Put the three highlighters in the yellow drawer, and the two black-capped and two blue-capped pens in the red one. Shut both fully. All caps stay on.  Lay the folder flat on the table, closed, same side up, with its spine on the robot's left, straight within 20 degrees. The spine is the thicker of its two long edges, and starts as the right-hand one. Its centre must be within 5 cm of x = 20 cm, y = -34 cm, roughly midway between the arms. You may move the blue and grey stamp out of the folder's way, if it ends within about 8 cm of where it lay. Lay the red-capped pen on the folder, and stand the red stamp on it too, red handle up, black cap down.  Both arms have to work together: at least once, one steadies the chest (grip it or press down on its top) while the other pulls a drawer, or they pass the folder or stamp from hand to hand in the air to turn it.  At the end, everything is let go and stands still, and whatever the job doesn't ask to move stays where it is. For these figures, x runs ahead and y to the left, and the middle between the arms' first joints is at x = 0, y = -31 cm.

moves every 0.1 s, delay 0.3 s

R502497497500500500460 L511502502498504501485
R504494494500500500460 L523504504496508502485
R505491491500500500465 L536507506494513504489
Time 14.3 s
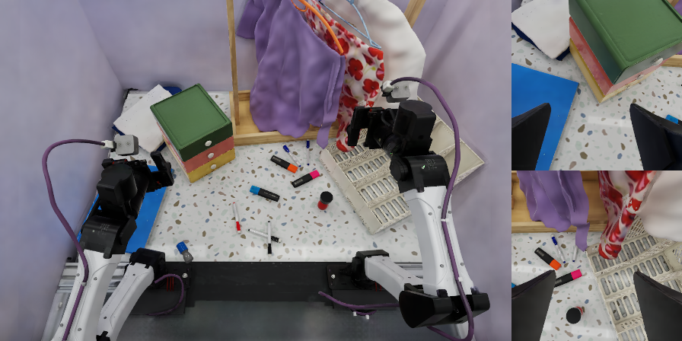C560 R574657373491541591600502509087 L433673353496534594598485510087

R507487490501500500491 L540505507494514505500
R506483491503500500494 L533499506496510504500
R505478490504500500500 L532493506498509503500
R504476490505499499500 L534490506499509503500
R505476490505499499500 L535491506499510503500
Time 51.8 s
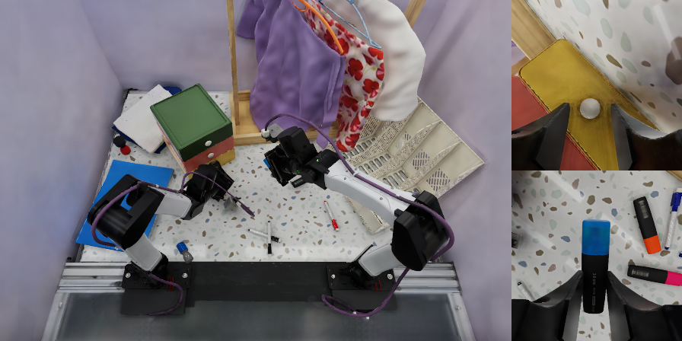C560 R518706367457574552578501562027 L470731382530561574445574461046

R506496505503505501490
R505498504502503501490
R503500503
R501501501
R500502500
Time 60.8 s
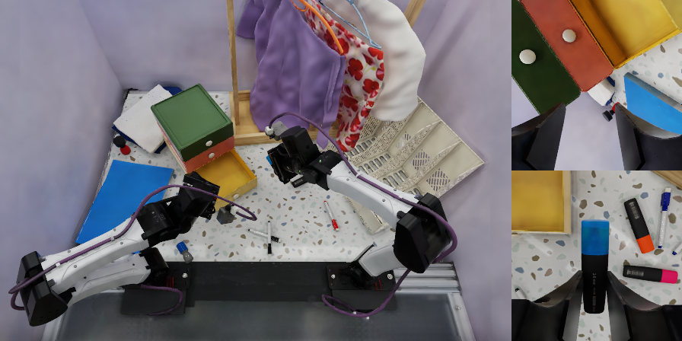C560 R520705368459572556581501558026 L459698352514560579472579445055

R484497498501499500490 L470475503503493499500
R478496498 L464473504503491499500
R479492500 L471474504504493498500
R470485503504501503490 L473473503504494498500
R463480504505501504490 L473474502504494499500
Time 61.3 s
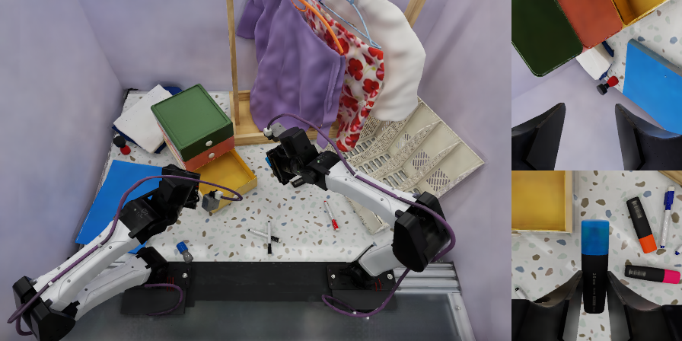C560 R518707367459573555581501559026 L443691355500559581483580442055

R453479503505500504490 L467471502504492499500
R450481501505500505490 L469470501505492499500
R451482501505501505490 L475472501505494499500
R452483501505502505490 L479475501504495499500
R465482504505503504490 L487480501504498499500
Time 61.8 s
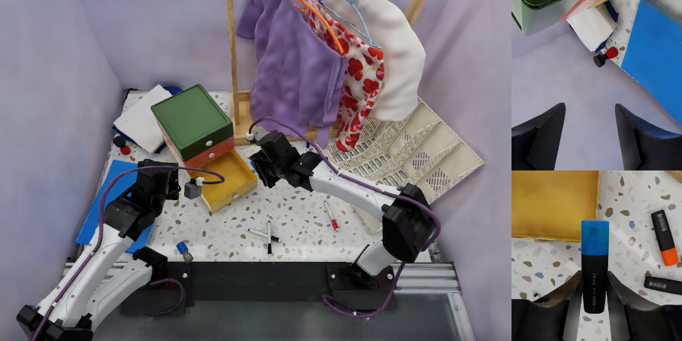C560 R506706365457573553578500563026 L428685356486557581493581442055

R465483505505503505490 L491481501504499499500
R463484505505502505490 L495483502504501499500
R454484504505502505490 L493481502504500499500
R449490503505500505490 L494481502504500499500
R453494504505501505490 L499483502504501499500
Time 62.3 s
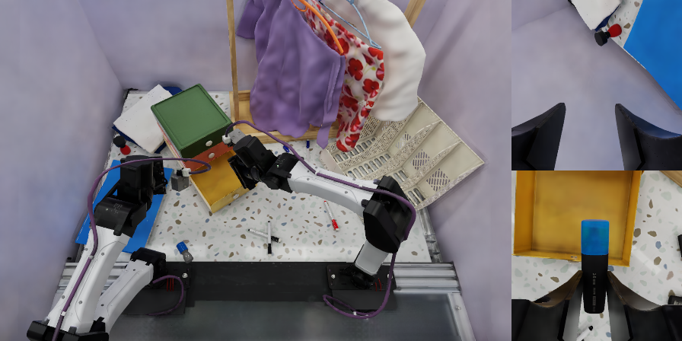C560 R491706363454571553576500565026 L420681356479556580498582443055

R461496507505502504490 L503486503503503499500
R472492509505503505490 L503488502503503499500
R477490513505503506490 L503487502503503499500
R482491514505503506490 L502487502504502499500
R482492515505503506490 L502489502503502500500
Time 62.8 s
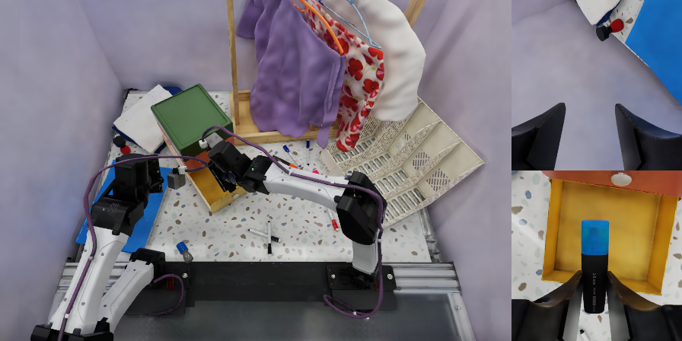C560 R476709362453571553574499567026 L418679356477555580500582443055

R482493515505503506490 L501493502
R484492514505503505490 L501496501
R485489514505503506490 L500497501
R486488514505503506490 L500498501
R487488514505502506490
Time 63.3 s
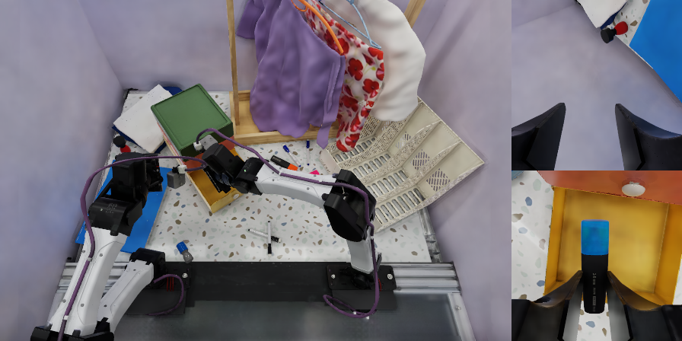C560 R472714364453571553574499567026 L418677356479554581499583444055

R488490514505502506490
R488488513504502506490
R489486510504502505490
R490485509504502505490
R491484509504502505490
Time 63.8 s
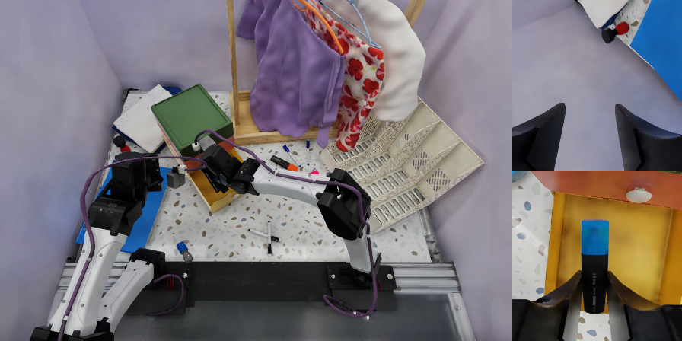C560 R470716365452570554574499567026 L418677356480554582498583444055

R491484509504502505490
R491484509504502505490
R492485508504502504490
R495490506503502503490
R498496504
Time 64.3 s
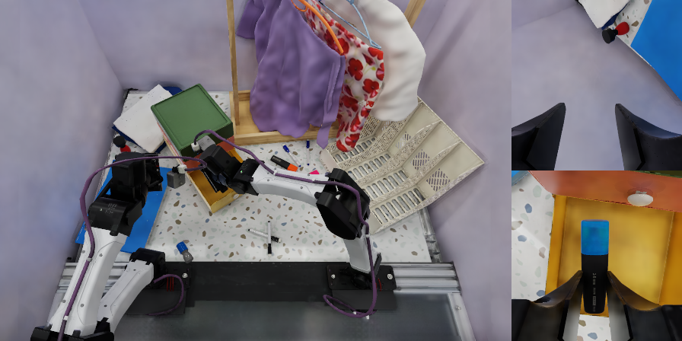C560 R469715365452569554574499567026 L418676357480554582499583445055

hold
R501502500
R501502499
hold
hold
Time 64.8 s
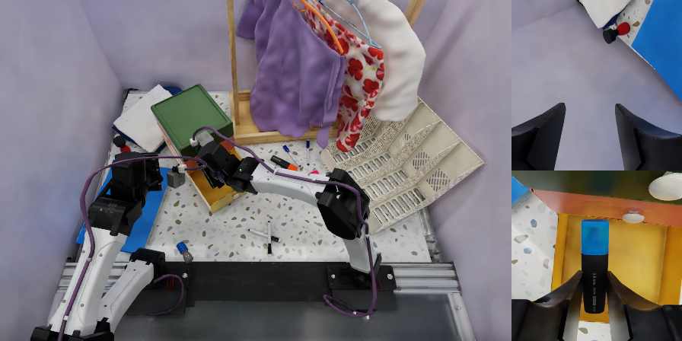C560 R467712368451565557575499566026 L418676357480554582499584445055

R500507499
R500514500
R500521500
R502528500
R504534498
R504535498
R503533498
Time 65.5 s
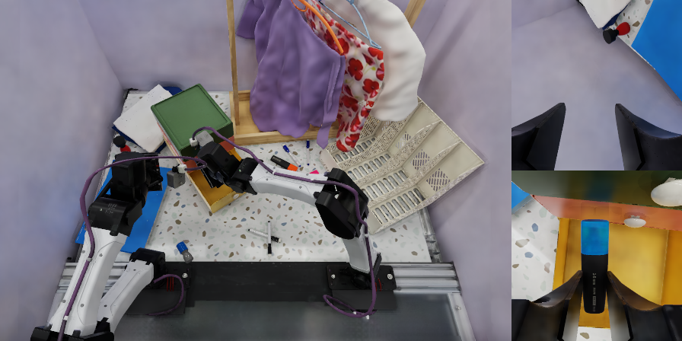C560 R466713368450564558576500565027 L418676357480554582499584445055

R503531498
R503529498
R504529498
R504522498
R504516498
